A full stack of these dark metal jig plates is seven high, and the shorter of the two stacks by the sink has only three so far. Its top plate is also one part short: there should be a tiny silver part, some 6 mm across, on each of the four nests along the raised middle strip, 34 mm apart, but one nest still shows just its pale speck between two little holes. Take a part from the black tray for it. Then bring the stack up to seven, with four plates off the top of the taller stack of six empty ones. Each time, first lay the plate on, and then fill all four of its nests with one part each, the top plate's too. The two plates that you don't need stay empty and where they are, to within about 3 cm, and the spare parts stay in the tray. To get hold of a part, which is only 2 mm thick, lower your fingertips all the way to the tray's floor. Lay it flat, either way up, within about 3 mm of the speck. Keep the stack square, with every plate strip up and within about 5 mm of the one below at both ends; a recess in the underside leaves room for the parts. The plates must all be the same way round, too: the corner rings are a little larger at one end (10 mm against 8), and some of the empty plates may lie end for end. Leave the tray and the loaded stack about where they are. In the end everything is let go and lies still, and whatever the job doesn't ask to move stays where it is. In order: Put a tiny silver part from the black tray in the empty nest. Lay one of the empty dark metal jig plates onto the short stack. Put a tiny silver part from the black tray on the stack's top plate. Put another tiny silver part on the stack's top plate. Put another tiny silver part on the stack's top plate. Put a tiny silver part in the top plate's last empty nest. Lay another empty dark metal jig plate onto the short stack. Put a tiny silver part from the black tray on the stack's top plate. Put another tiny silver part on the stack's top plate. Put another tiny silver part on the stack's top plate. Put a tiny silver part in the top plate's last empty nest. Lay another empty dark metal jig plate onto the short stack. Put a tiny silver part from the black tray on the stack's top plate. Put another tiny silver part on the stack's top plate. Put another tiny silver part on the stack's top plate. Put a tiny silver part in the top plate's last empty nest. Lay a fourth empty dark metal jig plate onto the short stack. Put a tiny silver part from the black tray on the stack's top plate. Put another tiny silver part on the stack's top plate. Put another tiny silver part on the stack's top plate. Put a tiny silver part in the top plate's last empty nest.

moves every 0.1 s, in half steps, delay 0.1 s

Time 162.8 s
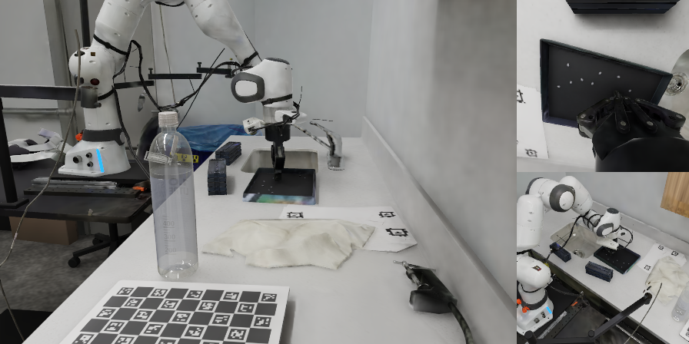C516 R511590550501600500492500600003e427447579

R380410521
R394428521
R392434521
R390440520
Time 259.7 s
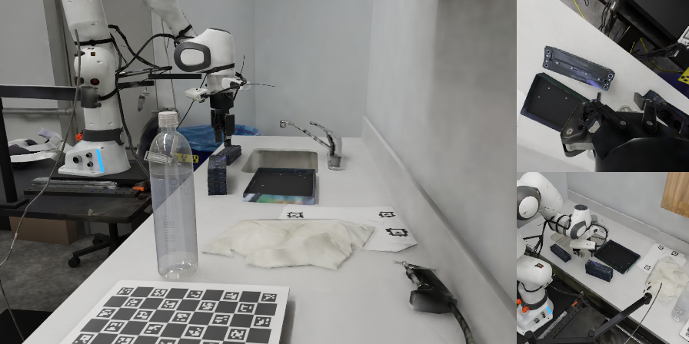C516 R468570574500600500455500589076e382426578

R495516579501464498500
R498520585501460498500
R499520572501466498500
R499524579501464498500
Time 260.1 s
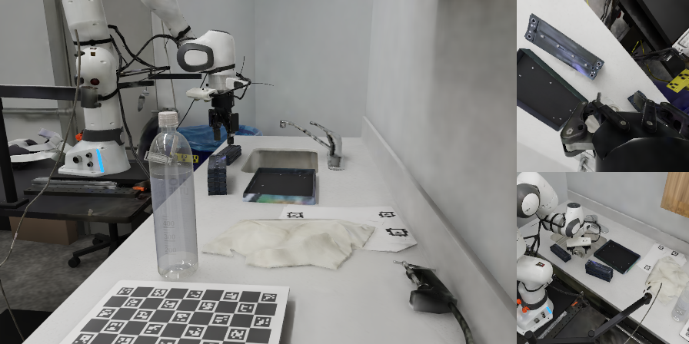C516 R468571585500600500438500579076e383426580

R501526584501460498500
R501524573501466498500
R501524580500464500500
R505526585500462500500
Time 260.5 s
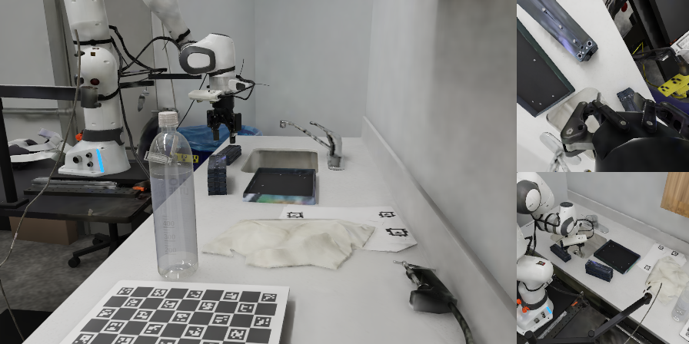C516 R468573595500600500426500567076e385426582

R508522572500468500500
R510524581500464500500
R510524581500462500500
R510522573503466499500
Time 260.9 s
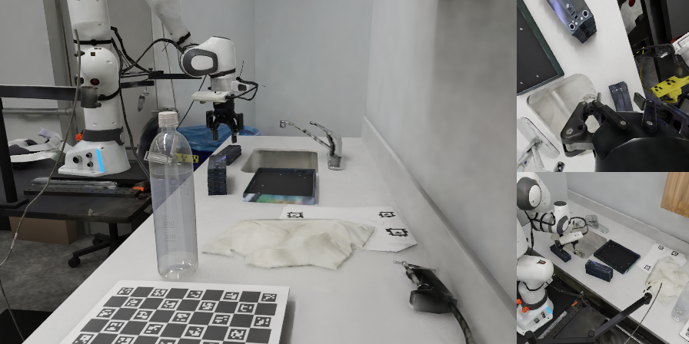C516 R468575607500600499414500550076e389427586

R509522571503470499500
R510522562500472500500
R509520555500476500500
R508518549500480500500
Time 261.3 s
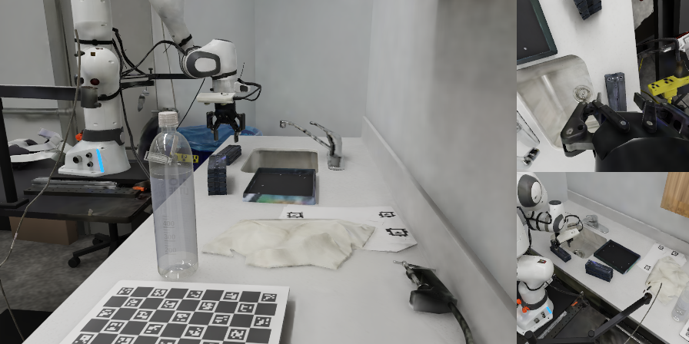C516 R468576616500600500407500536076e392428589

R507516544501482498500
R505514534501488498500
R505514531501490498500
R504512528500490500500
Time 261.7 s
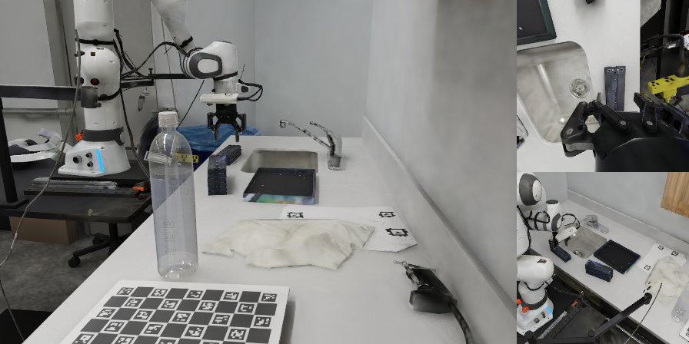C516 R468578621500600500404500528076e394429591

R506512529502490501500
R505512531502490501500
R504512528502492501500
R501512522
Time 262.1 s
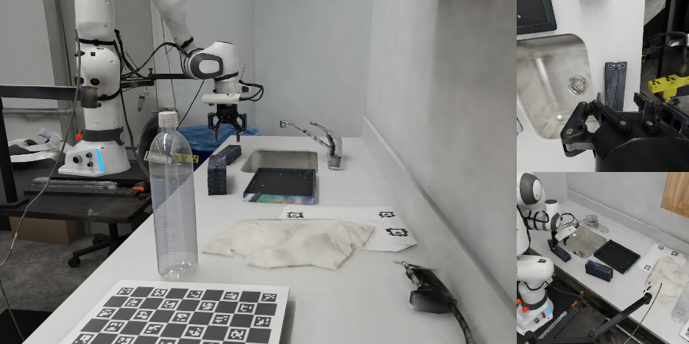C516 R469578624500600500403500523076e395429592

R501510517
R501510514
R500508512
R500508512
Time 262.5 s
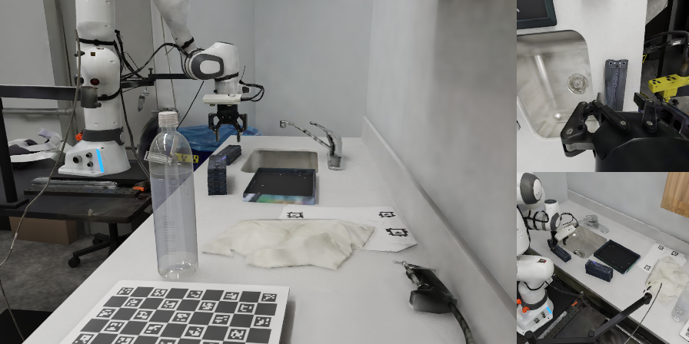C516 R469578625500600500402500522076e396429593

R501508510
R500506507
R502504504
hold
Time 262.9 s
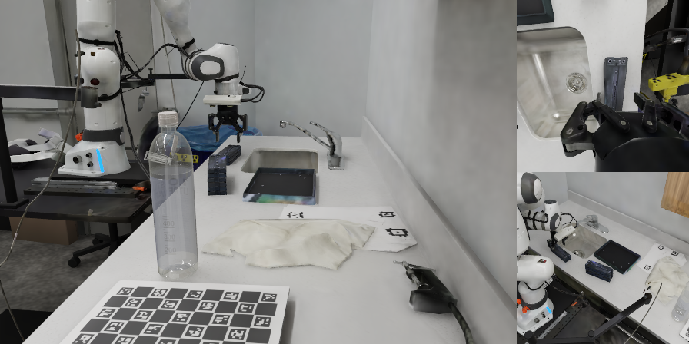C516 R469579626499600500402499521076e397430594

hold
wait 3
R499510497
R499522497500502500500
R499536497
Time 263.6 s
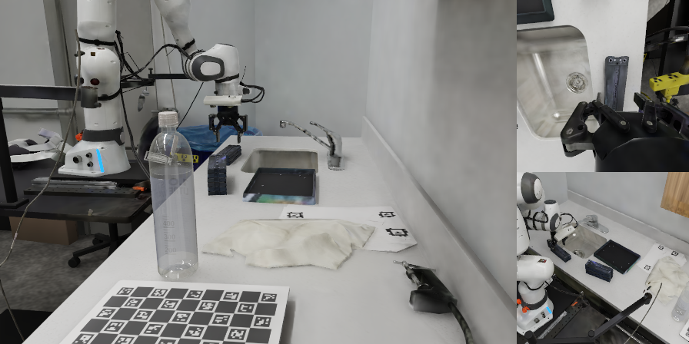C516 R469580626500600500402499521076e398430594

R498546496
R498544496
R499538497
R500524500
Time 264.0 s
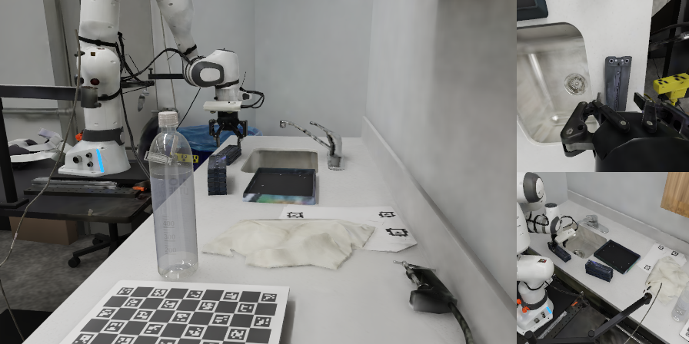C516 R469585626500600500403499522076e401432596

R502512501
R502504501
hold
R501500498500500500460
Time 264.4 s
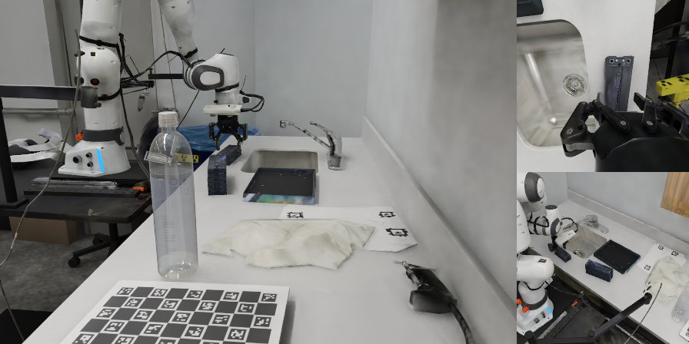C516 R469587626499600500402499522076e403433597

R501500498500500500460
R501500498500500500460
R501500498500500500460
R501502498500500500460
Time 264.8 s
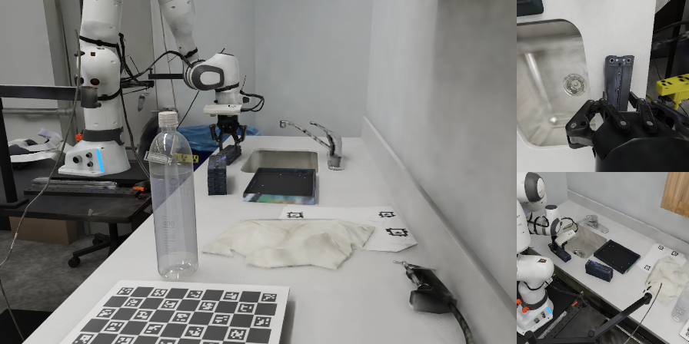C516 R469587626499600500402499522054e403433597

R499502497500500500460
R499502497500500500460
hold
hold
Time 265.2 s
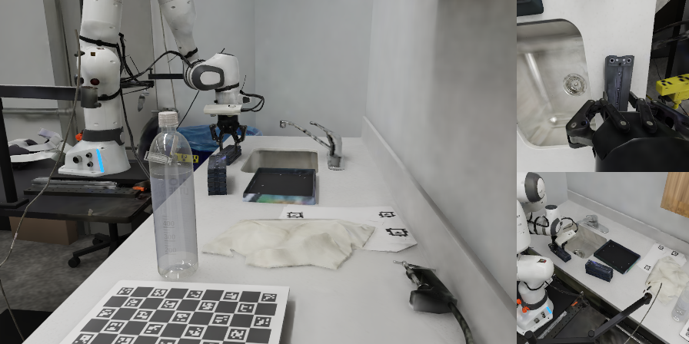C516 R469587626499600500402499522054e403433597

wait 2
R499490497
R499478497
R502450485500496500490
R506422471500494500490
R510416445500490500490
R510416425498488499490
R509428407498488499490
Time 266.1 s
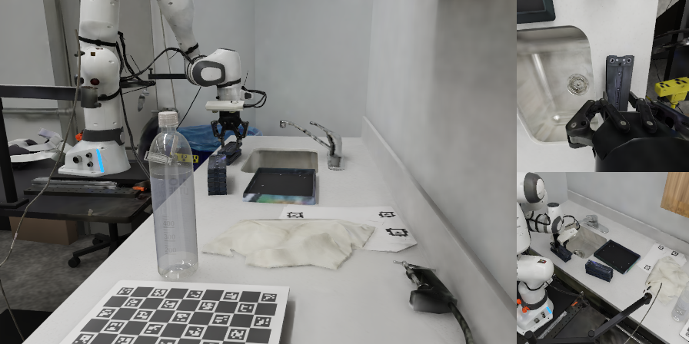C516 R472582622500600501402500520054e400431594

R498448426497490501490
R494456424496488502490
R494458424496486502490
R500458414497486501490
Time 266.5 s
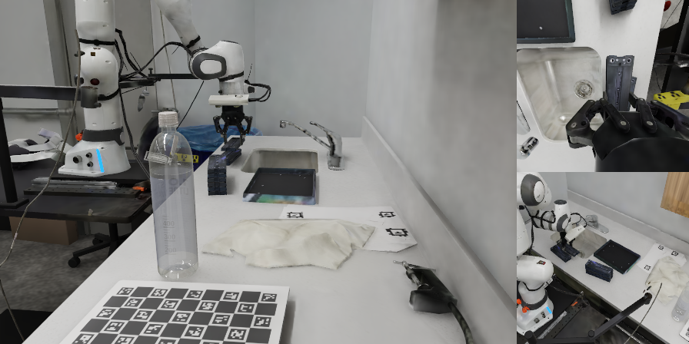C516 R475577611501600501401500515054e396429589

R497460431497490501490
R497460428499488502490
R496458425499486502490
R500456414499484502490
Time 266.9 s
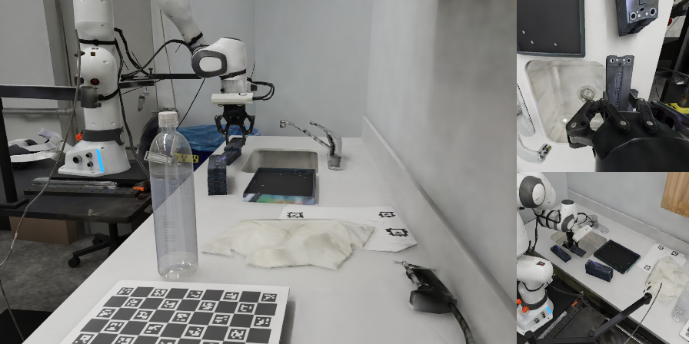C516 R477575600501600501401501510054e395428586

R497460435499488502490
R499458432498488503490
R503458429498488503490
R509456424498488503490
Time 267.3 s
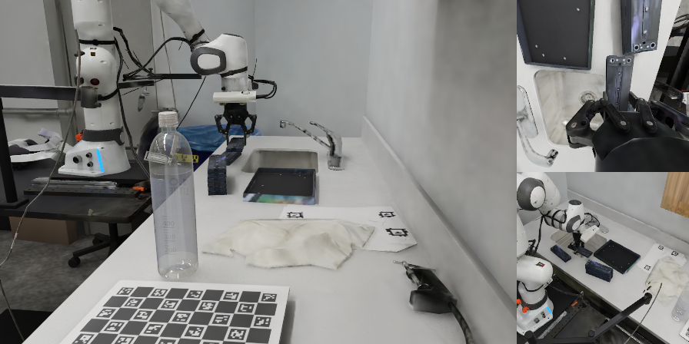C516 R479573589501600501400501505054e393428583

R509460435499490502490
R507464441497490501490
R504468451499490502490
R501470456498490503490
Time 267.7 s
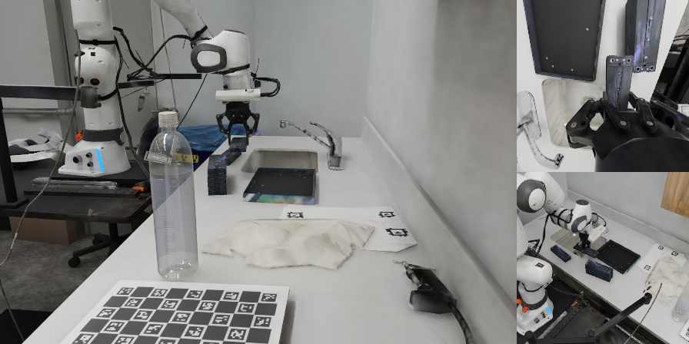C516 R481571579501600501400501501054e392428581

R500470461498492503490
R502472466498492503490
R500474472498494503490
R499476478498494503490
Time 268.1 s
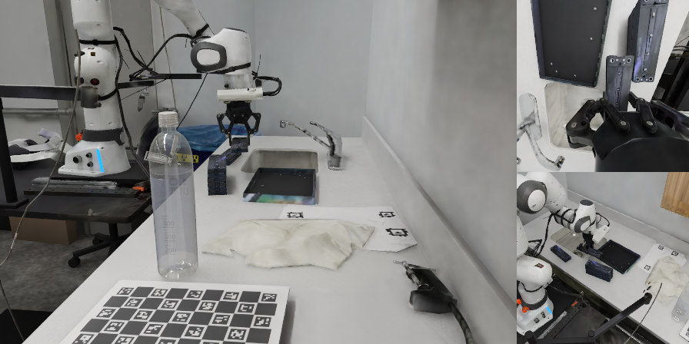C516 R482569573501600501400501497054e392428580

R500480481498494503490
R500484481498494503490
R500488481498494503490
R500490481498494503490
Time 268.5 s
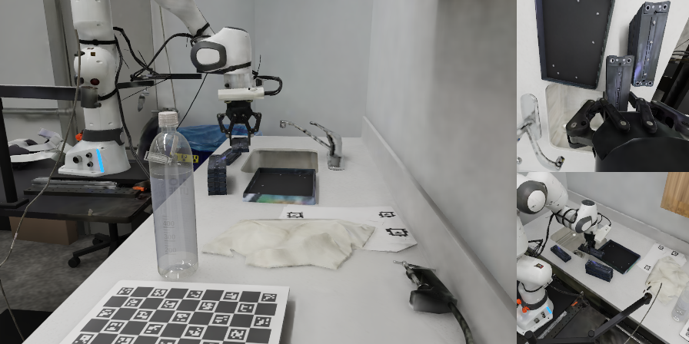C516 R482569571502600501400502495054e392428580

R499490486498496503490
R502488489
R501488494
R501486494
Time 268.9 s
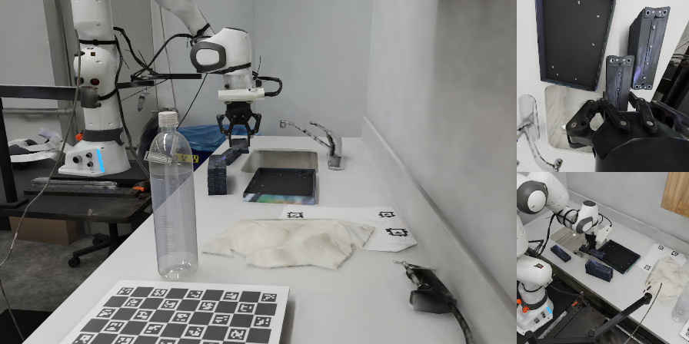C516 R482570569501600501400501494054e393428580

R500486496
R500486496
R500486496
R498488499
R498492503
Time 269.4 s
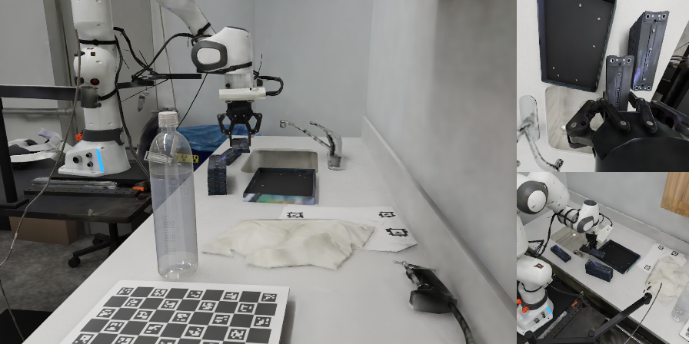C516 R482569568500600500400500493054e393428580

R497494505
R496496507
R496496507
R497496505
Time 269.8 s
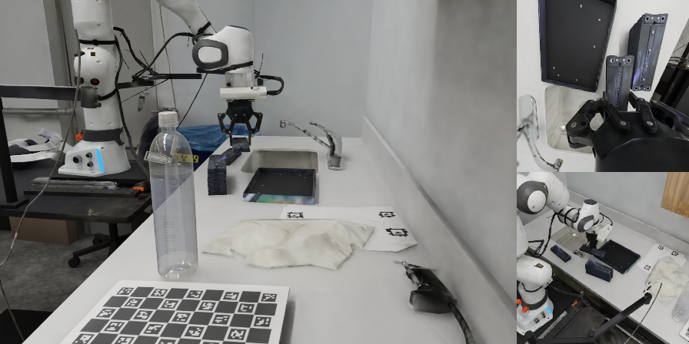C516 R483568568500600500400500492054e393428580

R496498502
hold
R496502500
R496502500
